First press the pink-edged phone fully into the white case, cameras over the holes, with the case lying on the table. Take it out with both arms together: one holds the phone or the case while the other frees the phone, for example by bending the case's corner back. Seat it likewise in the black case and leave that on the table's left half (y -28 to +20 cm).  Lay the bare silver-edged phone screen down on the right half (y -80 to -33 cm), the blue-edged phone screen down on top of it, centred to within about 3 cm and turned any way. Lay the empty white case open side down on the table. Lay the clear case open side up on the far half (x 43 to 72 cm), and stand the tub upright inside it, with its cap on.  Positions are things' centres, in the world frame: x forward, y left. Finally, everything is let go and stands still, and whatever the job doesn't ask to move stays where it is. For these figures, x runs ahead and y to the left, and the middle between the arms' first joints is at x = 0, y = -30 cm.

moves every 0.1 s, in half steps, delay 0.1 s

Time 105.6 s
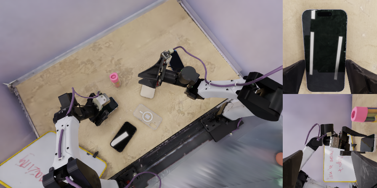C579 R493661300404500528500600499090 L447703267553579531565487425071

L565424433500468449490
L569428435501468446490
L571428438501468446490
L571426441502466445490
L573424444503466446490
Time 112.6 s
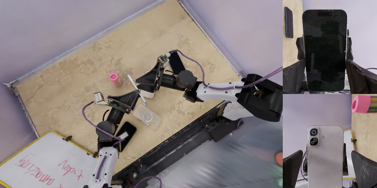C579 R491662294403502524501600499090 L490662284542501591500400501071

R494494482498500501500
R494496487
R495496491
R499496496
R499494496
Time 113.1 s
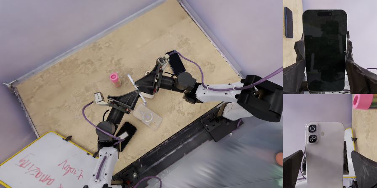C579 R490662292403501524501600499090 L490661284542501591500400501071

R499494496
R499496496
R499496496498500501468
R499494498498500501468
R500494500500500500476
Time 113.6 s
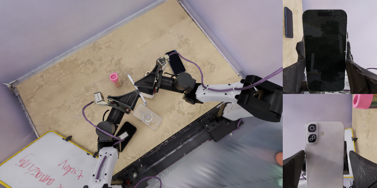C579 R489662291403501524500600498072 L490662284542502591500400502071

R502500499500500500487
R502500499500500500487
R502500499500500500487
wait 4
R500498500 L500498500502500499520
L500498500502500499520
L496500498502500499518
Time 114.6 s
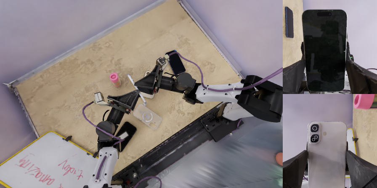C579 R489663291403503524502600497072 L490661284542500591500400500089

R502490499 L493508495
R507490502 L476510486
R512492506 L462512474
R528494516 L442514462
R543500525 L429520452493498501500
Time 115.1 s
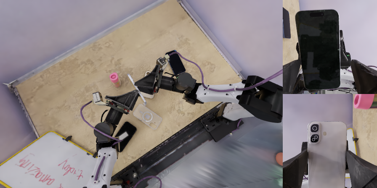C579 R490661291403501524501600497072 L486658283541496591500400496090

R546512520508500491490 L451532457487502500500
R543512509514498486490 L484550467480506498500
R539518492524496476490 L507558479479508496500
R542532485528494468490 L509564485476506496500
R546550484530494458490 L507564487476504496500
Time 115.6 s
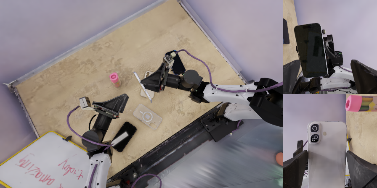C579 R497663294404508526509600501072 L478653279540492591502400490090

R549562484531496452490 L506564488475504494500
R550570486530496448490 L504558489478502495500
R554574488532498447490 L502546496482502496500
R555574492531500445490 L500532500488500497500
R555574489531500445490 L500522503490500497500
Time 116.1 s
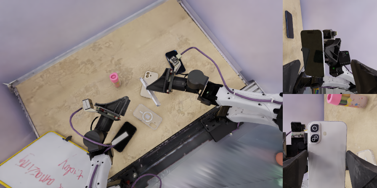C579 R505669290407526527532593519072 L480659277542498591501400498090

R557570488531500445490 L500512503
R557564491532500447490
R556558494533502448490
R556554496534502450490
R554550498534502450490 L498496501
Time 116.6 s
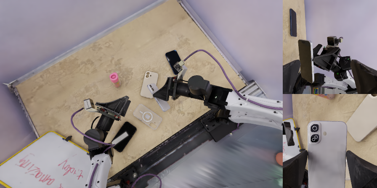C579 R515680286418548532557575533072 L480662277542501591500400501090

R555546502534502450490 L498496501
R554544503536504449490 L498496501
R553540506537504450490 L500496500
R549536507537504453490 L500496500
R547536511537506453490 L500496500
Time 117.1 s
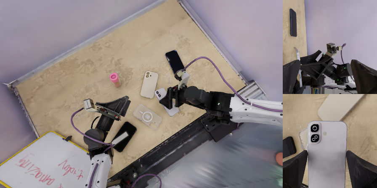C579 R525690281434564540575548546072 L480662277542501591500400501090

R544540514537506453490 L498496501
R540546515537506453490 L498496501
R533552519538506452490 L498496501
R527550522536508456490
R517534525531508465490
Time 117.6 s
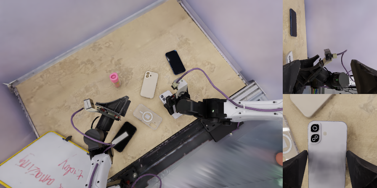C579 R532700279452572551583517554072 L480662277542501591500400501090

R509524524524508479490
R501516524517508492490
R499514521513506497490
R496516518510506500490
R501522517509506498490
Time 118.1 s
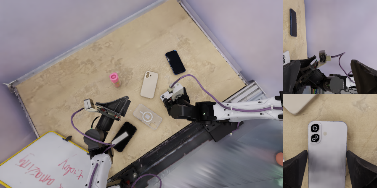C579 R533705280460572557584504554072 L480662277542501591500400501090

R507522515509506495490
R508522514509504495490
R508518514509504495490
R507518515508504497490
R508520514508504497490
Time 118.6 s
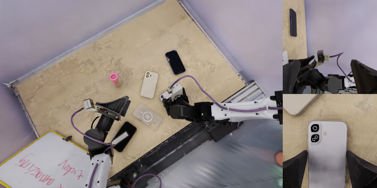C579 R532707280460572557584504554072 L480662277542501591500400501090

R508520514508504494490
R511520514508504494490
R508516514508504494490
R508514514508504497490
R508512514508504497490
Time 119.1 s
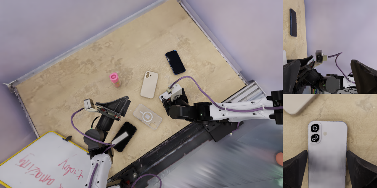C579 R532708281460571557584504554072 L480662277542501591500400501090

R511512514508504494490
R511512514508504494490
R511512514508504494490
R510510513506504495490
R507504509505504496490
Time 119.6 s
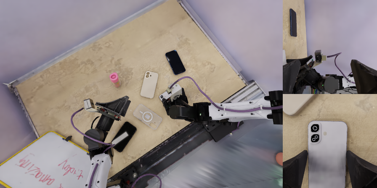C579 R533710281461571559585502553072 L480662277542501591500400501090

R503500508
R504500505
hold
hold
hold
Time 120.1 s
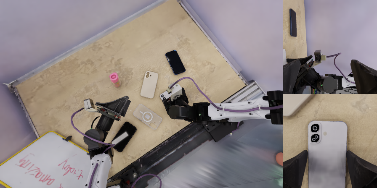C579 R533710282462570560585501552072 L480662277542501591500400501090

R502502499499500498519
R502502499499500498519
R502502499499498498518
hold
R502490496
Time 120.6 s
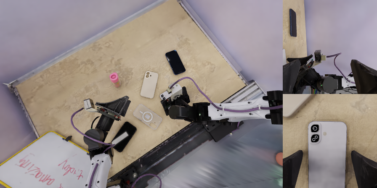C579 R533710282462570561585501552090 L480662277542501591500400501090

R502480496
R502452496
R500426497
R486416488498492501500
R482422481498486501500
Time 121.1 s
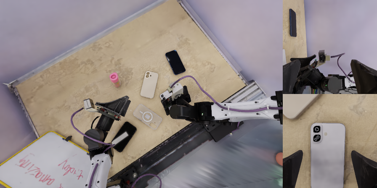C579 R531701282460568561585504552090 L479661278542501591500400501090

R472454461499480496500
R458476447498474494500
R451488442496474495500
R441494442496474498500
R434494440496474501500
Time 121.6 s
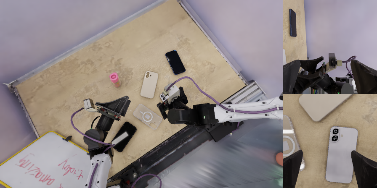C579 R524695276454568557579502561090 L479661278542501591500400501090

R432492439495474504500
R419490434493472508500
R417488431492470509500
R421488433492472509500
R429502436490472510500
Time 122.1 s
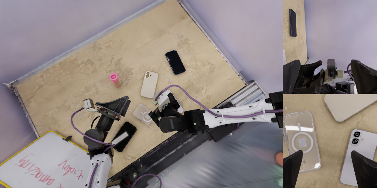C579 R514696269448568552571501570090 L479661278542501591500400501090

R440512443490474510500
R449520449492476509500
R454518452492476509500
R464512457493480508500
R475512466492484506500
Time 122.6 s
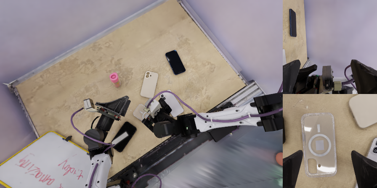C579 R505699262441567545563504577090 L479661278542501591500400501090

R485516471492488503500
R490522475492490503500
R497526477493490501500
R498526478493490501500
R497524477493490501500
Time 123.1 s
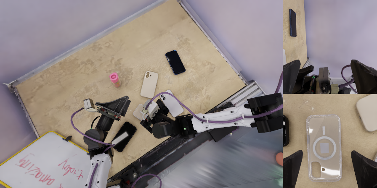C579 R504702262439566544562505578090 L479661278542501591500400501090

R495522478493490501500
R497518477493490501500
R498512478494492499500
R498508478494492499500
R498508478494492499500
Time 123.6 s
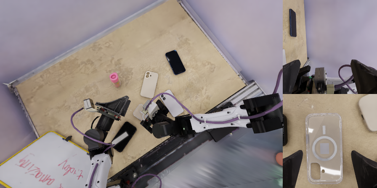C579 R504703261438566543562506579090 L479661278542501591500400501090

R498508478494492499500
R498506481494492499500
R500506487494494499500
R502504493
hold
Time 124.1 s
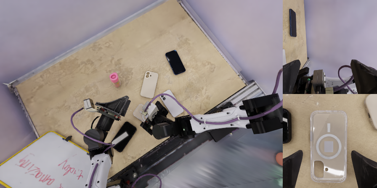C579 R503704259437567539559508581090 L479661278542501591500400501090

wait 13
R502510503502500496500
R507524502502500493500
R510530503503500490500 L497506502500498510500
R510536503504500489500 L495512507501496520500
R510532503504500489500 L490520510500492536500
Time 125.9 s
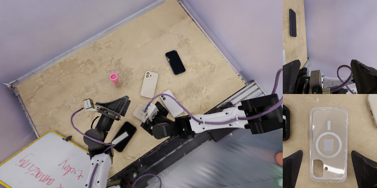C579 R504706258438568539558507581090 L479661278542501591501400501090

R507526502503500490500 L486530514496490547500
R504518502502500493500 L481542515494488553500
R504514502 L480552516489486557500
R503510500 L481562515488486558500
R501510502 L483566514486486560500
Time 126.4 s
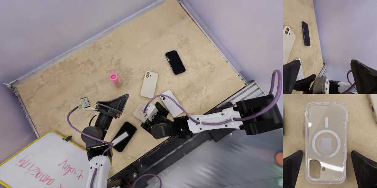C579 R505709259440570539558504581090 L477663281534509594529404499090

R500508500 L482564512489486560500
R499508498502502499500 L479560512489486560500
R498506497502502499473 L476556509490486561500
R498502497500502500473 L476552509490484561500
R496500498500502500480 L475550507491484563500
